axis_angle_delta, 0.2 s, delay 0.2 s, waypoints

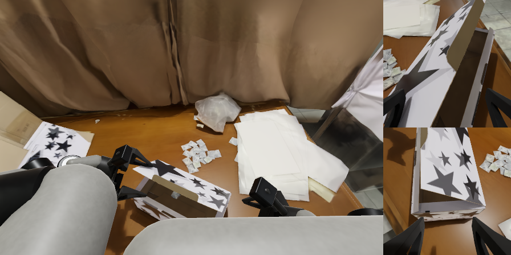R 236 -64 190, 41 67 -62, 85 -53 0, 52. L 337 192 173, -4 -87 -48, -100 7 -4, 90. Base. Camera 62 58 667, 70 0 -72, -1 -100 -1

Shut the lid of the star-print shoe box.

right position: 0.0 0.0 0.1; rotation: -0.12 -0.98 0.16 0.3; gripper: 5.3
left position: -1.3 0.8 -2.3; rotation: 0.86 -0.48 -0.17 0.9
base: 0.0 0.0 0.1
